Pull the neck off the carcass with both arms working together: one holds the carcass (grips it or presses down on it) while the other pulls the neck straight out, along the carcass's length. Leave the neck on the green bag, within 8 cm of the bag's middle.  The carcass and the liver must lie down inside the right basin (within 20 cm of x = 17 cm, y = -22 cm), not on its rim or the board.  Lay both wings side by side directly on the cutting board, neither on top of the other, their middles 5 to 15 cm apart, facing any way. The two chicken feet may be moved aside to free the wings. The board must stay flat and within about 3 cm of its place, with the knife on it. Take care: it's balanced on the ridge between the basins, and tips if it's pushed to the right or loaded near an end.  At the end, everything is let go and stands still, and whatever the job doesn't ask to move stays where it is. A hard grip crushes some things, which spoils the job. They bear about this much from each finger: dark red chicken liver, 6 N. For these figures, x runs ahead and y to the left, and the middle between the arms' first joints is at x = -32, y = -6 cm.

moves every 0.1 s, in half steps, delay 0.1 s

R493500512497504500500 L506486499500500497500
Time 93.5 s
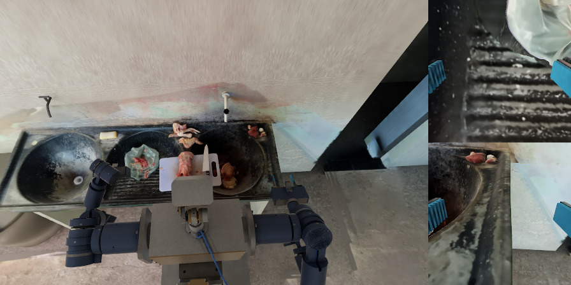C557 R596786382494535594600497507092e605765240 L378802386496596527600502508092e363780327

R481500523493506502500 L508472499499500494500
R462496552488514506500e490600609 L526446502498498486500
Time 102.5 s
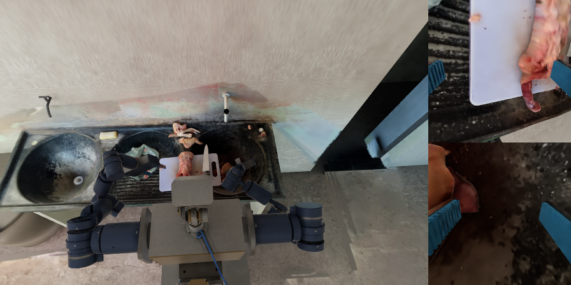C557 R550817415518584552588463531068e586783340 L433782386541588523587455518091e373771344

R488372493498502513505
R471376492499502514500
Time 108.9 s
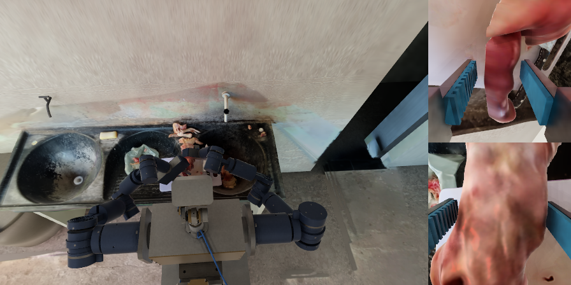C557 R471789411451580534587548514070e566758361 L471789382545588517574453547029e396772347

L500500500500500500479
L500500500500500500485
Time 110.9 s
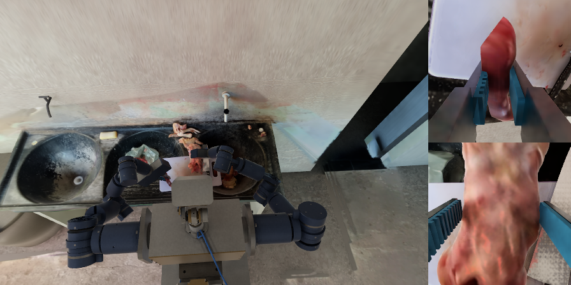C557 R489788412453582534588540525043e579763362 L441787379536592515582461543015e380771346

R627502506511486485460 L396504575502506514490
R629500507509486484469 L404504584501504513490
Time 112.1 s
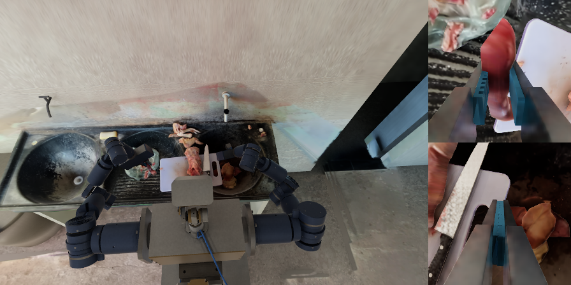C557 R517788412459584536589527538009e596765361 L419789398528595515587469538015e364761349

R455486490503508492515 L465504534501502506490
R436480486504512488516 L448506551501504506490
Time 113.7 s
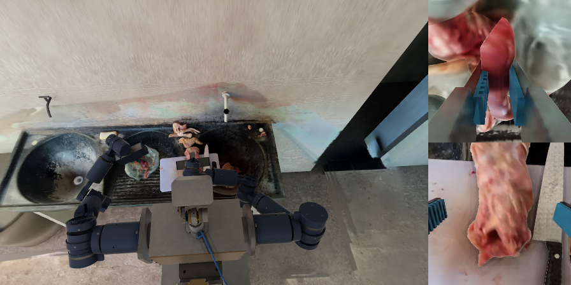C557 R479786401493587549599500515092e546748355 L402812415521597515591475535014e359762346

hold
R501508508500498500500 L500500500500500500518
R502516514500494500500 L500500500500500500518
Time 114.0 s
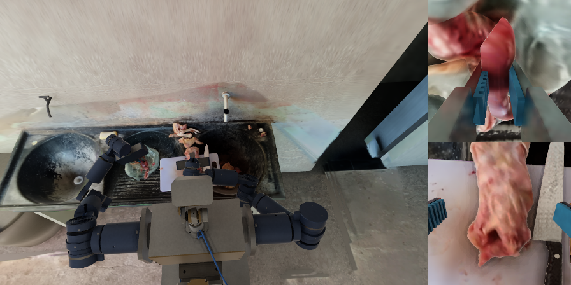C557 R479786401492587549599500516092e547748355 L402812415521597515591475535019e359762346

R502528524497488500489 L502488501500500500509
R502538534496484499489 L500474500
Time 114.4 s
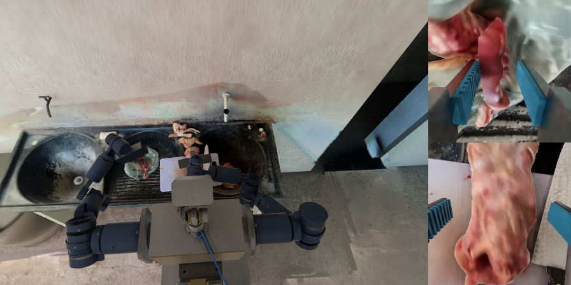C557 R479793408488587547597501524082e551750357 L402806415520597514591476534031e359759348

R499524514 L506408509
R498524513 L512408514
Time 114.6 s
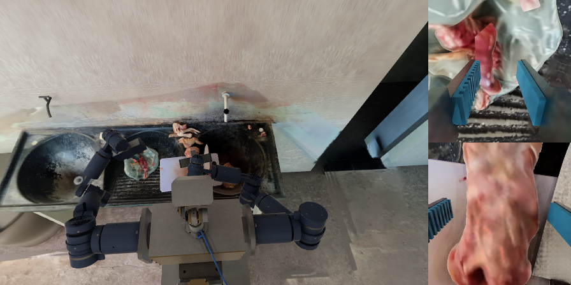C557 R479795409487588547597501525081e552751357 L402796416520597515591476534031e360754351

R497522510 L511436513
R497518510 L507462510
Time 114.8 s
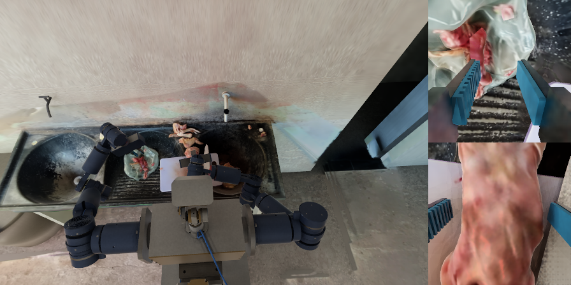C557 R478798410487588547597501525081e552751357 L403788418520597515591476534031e361750354

R498510506501500498460 L504482505
R500502500501500498460 L502494501
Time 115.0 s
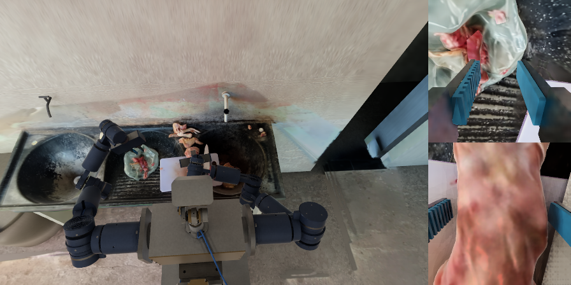C557 R478799411488587547597500524068e551751357 L403786418520597515591476534031e361748355

R500500500500500500460
R500500500500500500460
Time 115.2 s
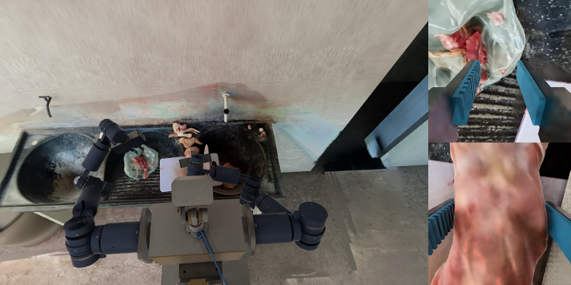C557 R478799411488587547597500524068e551751357 L403786418520597515591476534031e361748355

R500500500500500500460
hold
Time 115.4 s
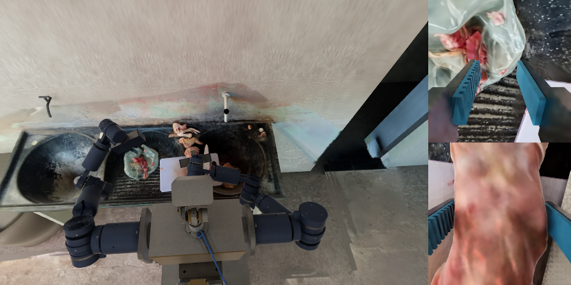C557 R478799411488587547597500524068e551751357 L403786418520597515591476534031e361748355

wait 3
R500486500 L505500506504506501500
R500474500 L512500511507514500500
R509456501 L522500524514528501500
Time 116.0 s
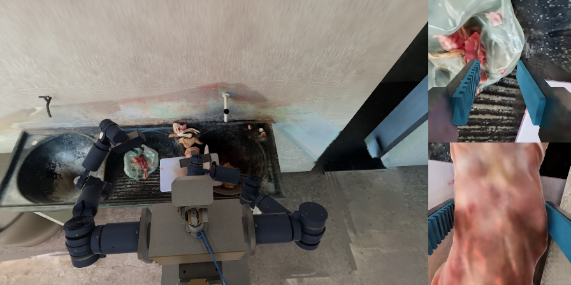C557 R479797411488588547597500524068e551750357 L404786419521596516592475529031e361748356

R518440503 L533500536523540502500
R549458504499496502490 L538500540526546502500
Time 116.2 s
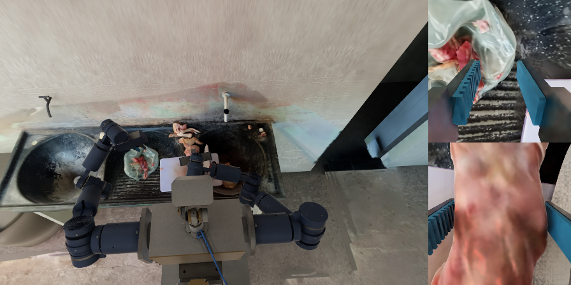C557 R480791411488588547597500524068e553749359 L408786423523595521596474512031e362748356

R581482507498496503490 L538498540526548502500
R601494511498496506490 L538498543528548503500
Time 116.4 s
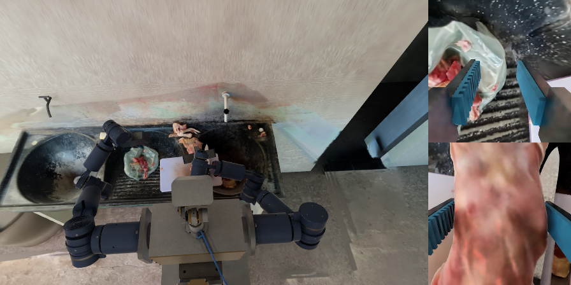C557 R488788412486588546596502527068e560751362 L413785428527593526596474491031e362748356

R612500512498496506490e588560502 L540498544528548503500
R618502512499498504490e583560491 L539498541528548503500
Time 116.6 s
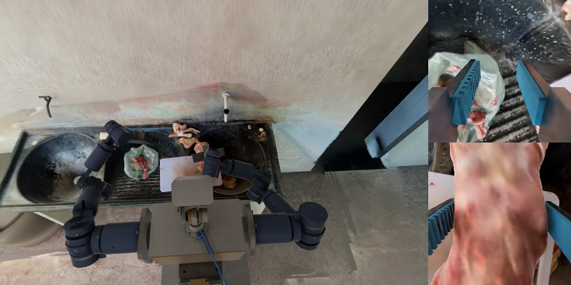C557 R500787413483588545596504529068e569757363 L416785432531590531593478470031e362748356

R616504510498498503490 L539498541528548503500
R617506513498496503490 L541498542525548503500
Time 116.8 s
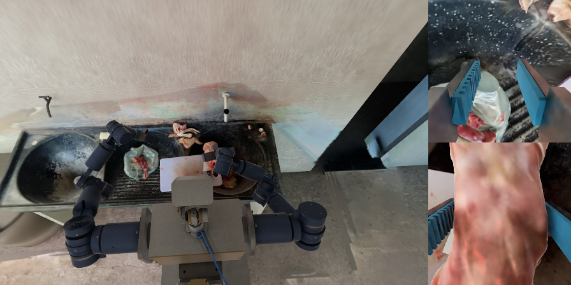C557 R512787414481588544595506530068e579762362 L421786437536587534585484451031e363748356

R617506513498496506490 L541498542525546503500
R606526510 L539498541526548502500
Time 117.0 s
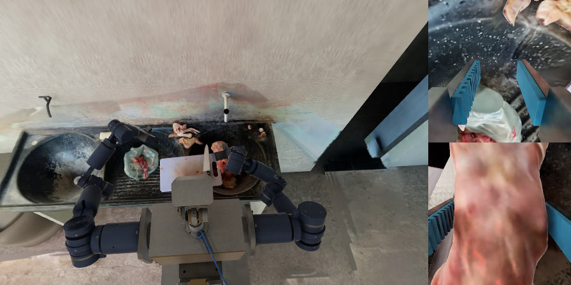C557 R522788415479587544595507532068e586765361 L424786440540585535578489438031e364747357

R596546508498498503490e578546458 L539502538526548502500
R565572505e557550445 L537510534520534500500
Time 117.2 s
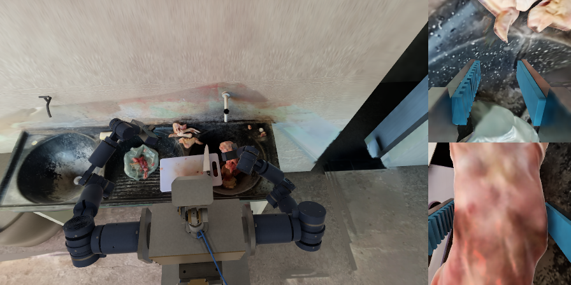C557 R533791416477587543594509533068e596769358 L428786445546582535564497423031e366746358

R536594501 L535518530514522501500
R517598500 L528520523507512500500
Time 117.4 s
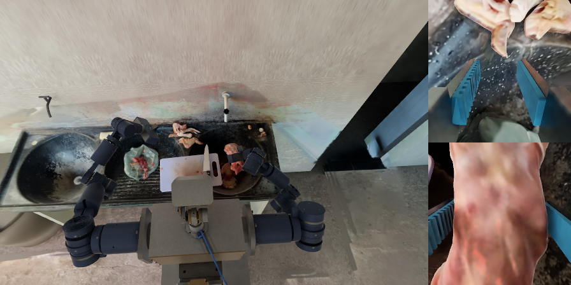C557 R539802416475587543594510533068e602775351 L433788449550579535553503416031e369745360

R506602499 L521522515
R501600498 L510512507
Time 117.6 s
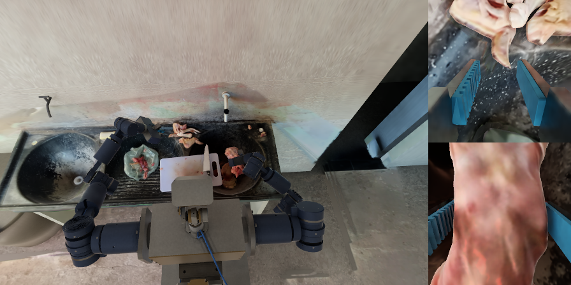C557 R539813417475587543594510533068e605779346 L436790451551579535552503415031e371745361

R502596497
R501572498
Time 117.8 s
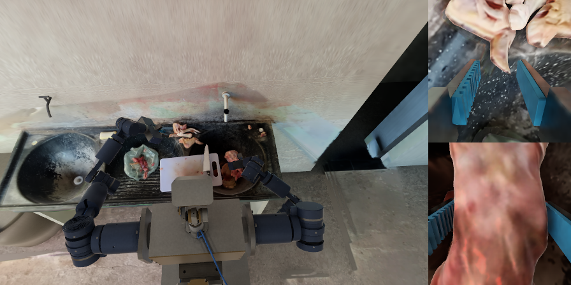C557 R539823417475587543594510533068e606781341 L436791451551578535552503415031e372745361

R500552497
R500534500
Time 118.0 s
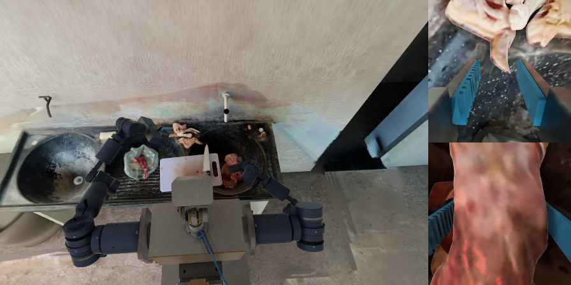C557 R540829417476587542594510533068e606783339 L436791451551578535552503415031e372745361

R502524501
R500520500
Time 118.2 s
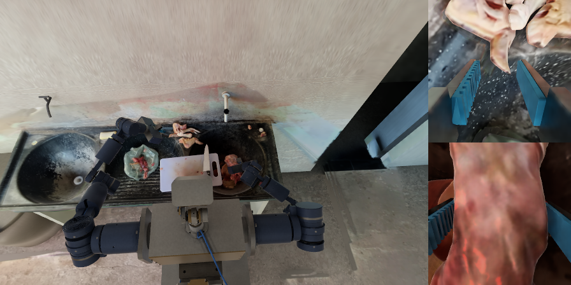C557 R540832417476587542594510533068e607783338 L436791451551578535552503415031e372745361

R500518500e494508488
R501510498e493506490
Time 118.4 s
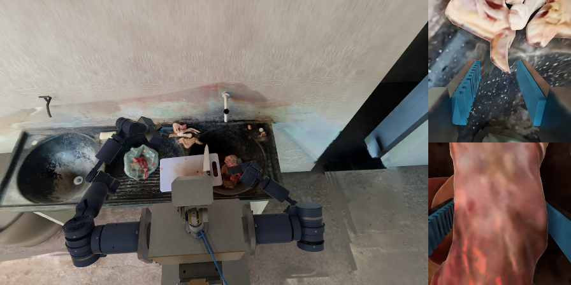C557 R540834417476587542594510533068e606784337 L436791451551578535552503415031e372745361

hold
hold
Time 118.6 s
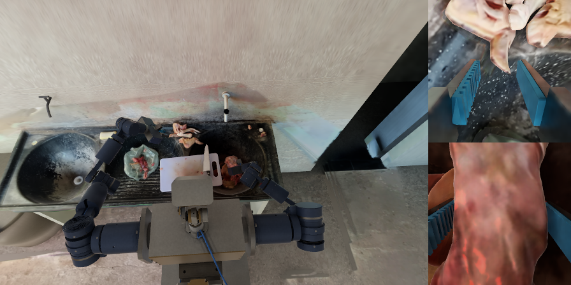C557 R540834416476587542594510533068e606784336 L436791451551578535552503415031e372745361

hold
R499500502500500500519
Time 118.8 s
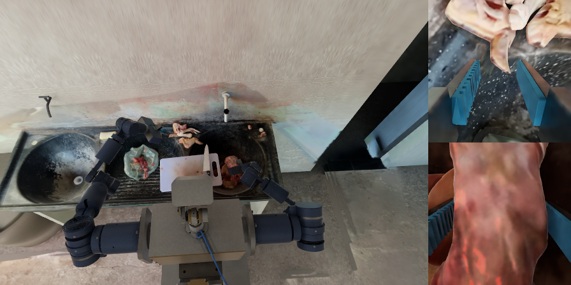C557 R540834416476587542594510533068e606784336 L436791451551578535552503415031e372745361

R499500502500500500519
R500500500500500500512
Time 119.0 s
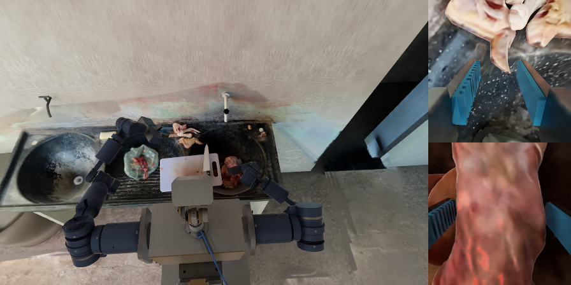C557 R540834416476587542594510533087e606784336 L436791451551578535552503415031e372745361

hold
hold
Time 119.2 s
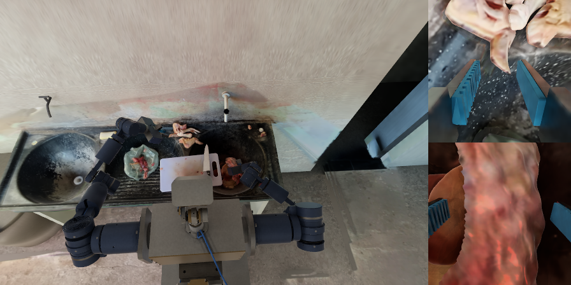C557 R540834416476587542594510533087e606784336 L436791451551578535552503415031e372745361

hold
R501488496
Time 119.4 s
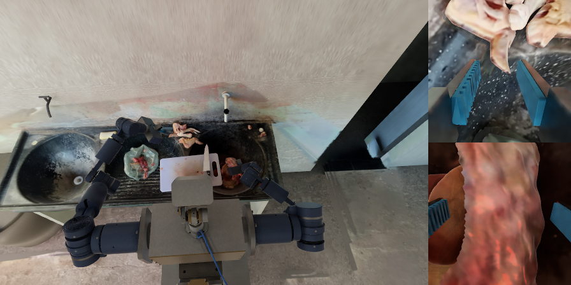C557 R540834416476587542594510533087e606784336 L436791451551578535552503415031e372745361

R503476492
R506448485
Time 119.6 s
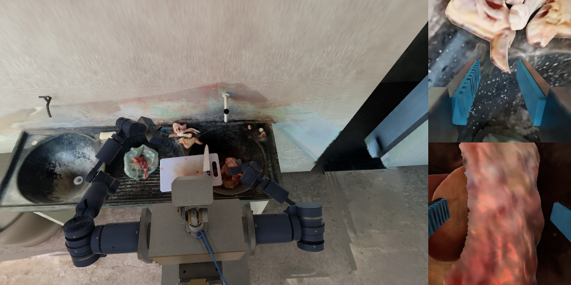C557 R540832415476587542594510533087e606784336 L436791451551578535552503415031e372745361

R509422477
R509398481503494500500
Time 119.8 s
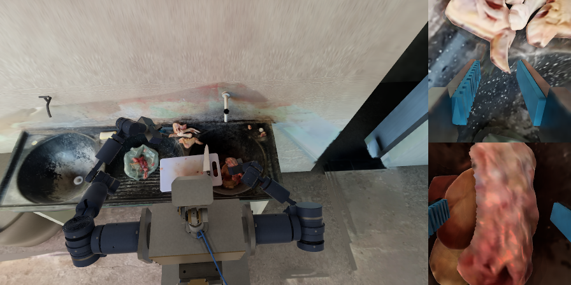C557 R541823413476587542594510533087e606783338 L436791451551578535552503415031e372745361

R505382489504490498500
R499378504508482496487
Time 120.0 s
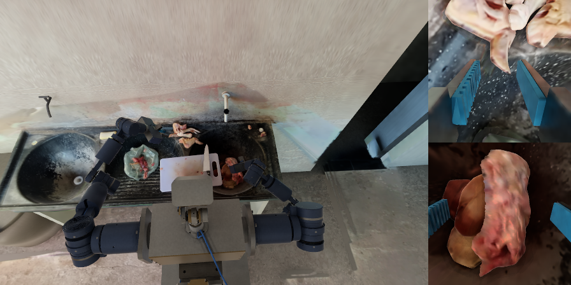C557 R542811411475587542593509536087e606780343 L436791451551578535552503415031e372745361

R493380517512474494487
R462398525512470494487
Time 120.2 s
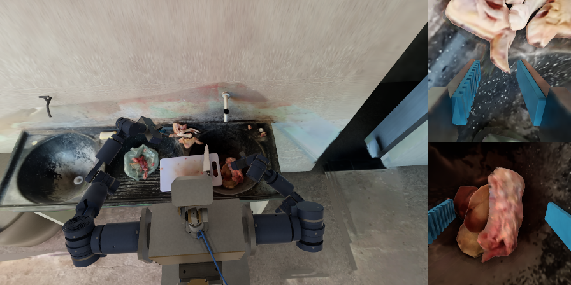C557 R541798413473586543589505546075e605776350 L436791451551578535552503415031e372745361

R436420527513470492489
R407450526513470492487
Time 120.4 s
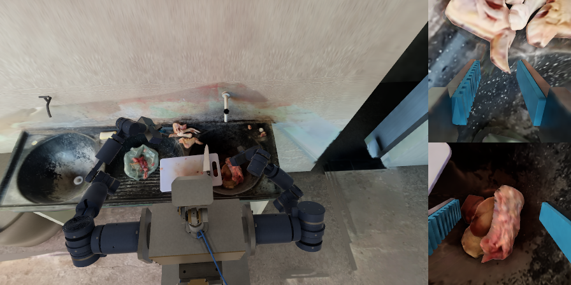C557 R534789416470584544583500556065e601770356 L436791451551578535552503415031e372745361

R387472526513470492489
R380488526512470494487
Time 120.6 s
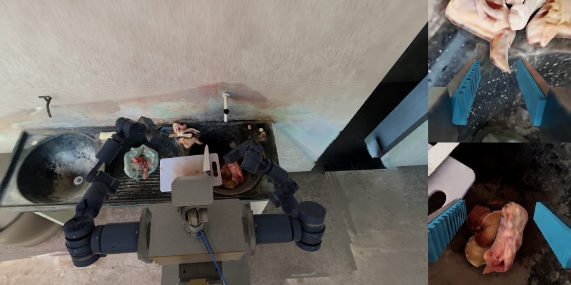C557 R522786419468583545576495565056e595766361 L436791451551578535552503415031e372745361

R378496528512470494490e450448535
R395506542511472495489e462444535
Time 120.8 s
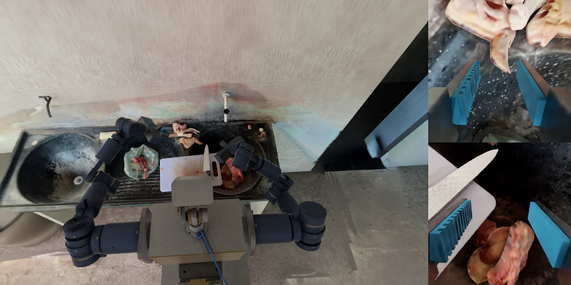C557 R509786422464582544567490573047e589761365 L436791451551578535552503415031e372745361

R418514562510476493491
R439526564508482496493
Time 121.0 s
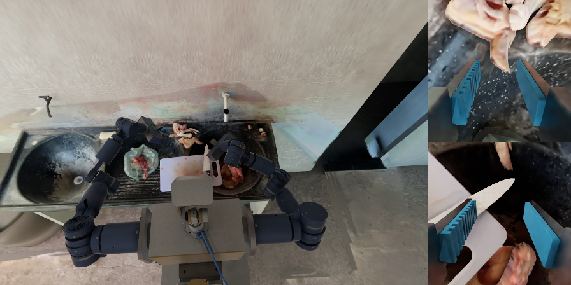C557 R500788429462582544560485579039e586755368 L436791451551578535552503415031e372745361

R456538564507484498495
R478534544502492497500e506440529
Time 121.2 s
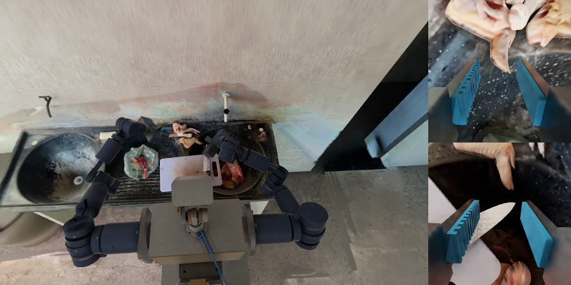C557 R494792435460581543554483583035e584749371 L436791451551578535552503415031e372745361

R487524521
R493510510
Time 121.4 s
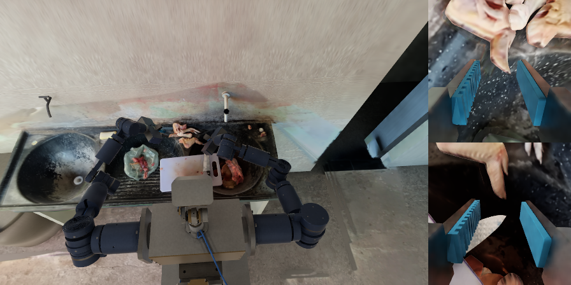C557 R493795438460581543554482583034e584745373 L436791451551578535552503415031e372745361

hold
hold
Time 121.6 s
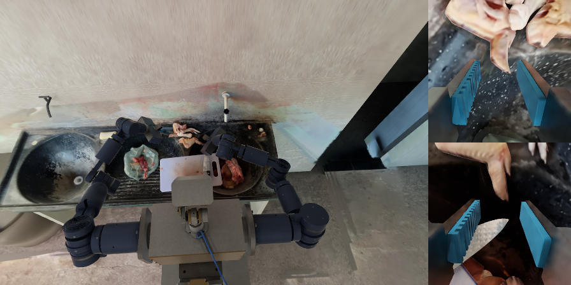C557 R493795438460581543553482583034e584744373 L436791451551578535552503415031e372745361

hold
hold
R496510505497504500492 L509508504
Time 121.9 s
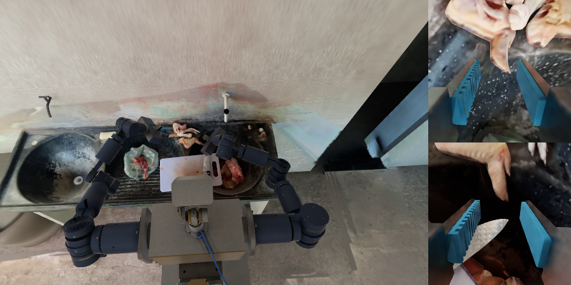C557 R493795438460581543553482583034e583744373 L436791451551578535552503415031e372745361

R493518512494506498492 L516518509499502502500
R488526516 L522524511499504502500
